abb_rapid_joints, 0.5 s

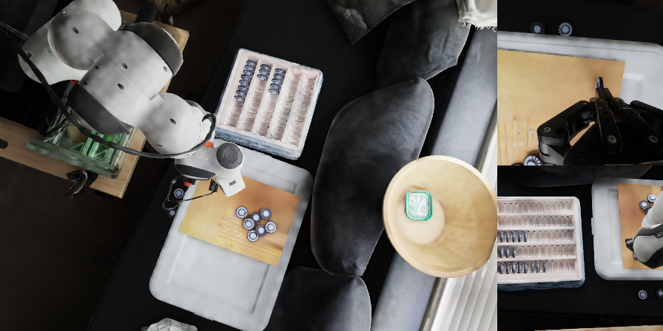R joints -24 40 2 -139 -37 169 10, 361 -112 -129, -18 -1 -98, -7 100 0, 6. Camera 553 -318 1200, -7 20 -98, 94 34 0
MoveAbsJ [-24.2,40.0,2.2,-139.4,-37.0,168.7,10.4], vmax, fine, tool0;
g_MoveTo 5.6;

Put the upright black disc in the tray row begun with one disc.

MoveAbsJ [-26.9,32.8,6.0,-143.5,-34.6,165.1,8.5], vmax, fine, tool0;
g_MoveTo 0.0;
